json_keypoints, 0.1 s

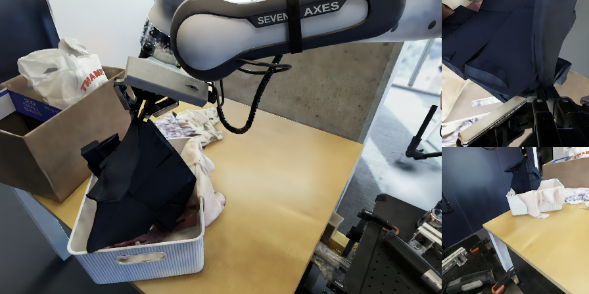R 812 271 370, 41 24 -88, 53 73 44, 9. Camera 362 540 689, 49 -60 -63, -77 -63 0
{"arm": {"points": [763.2, 242.8, 475.5, 804.2, 260.8, 363.3, 819.6, 281.9, 376.0]}}

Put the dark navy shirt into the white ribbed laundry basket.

{"arm": {"points": [764.0, 253.7, 428.7, 803.3, 274.6, 316.8, 814.2, 289.1, 325.1]}}
